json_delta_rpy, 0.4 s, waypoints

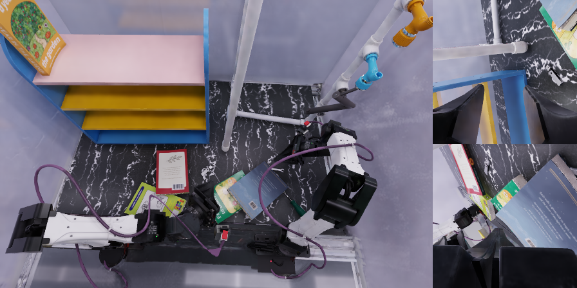R 298 -277 134, 19 76 -62, -30 -56 -77, 0. L 153 -32 186, 63 -67 -38, -42 12 -90, 46. Camera -28 -41 903, 44 0 -90, 4 -100 2

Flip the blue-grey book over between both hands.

{"right": {"position": {"x": 1.3, "y": -22.3, "z": -27.7}, "rotation": {"roll": -3.9, "pitch": -2.9, "yaw": 3.1}}, "left": {"position": {"x": -12.1, "y": -47.8, "z": -20.7}, "rotation": {"roll": 7.7, "pitch": -2.1, "yaw": -4.9}, "grip": 0.48}}
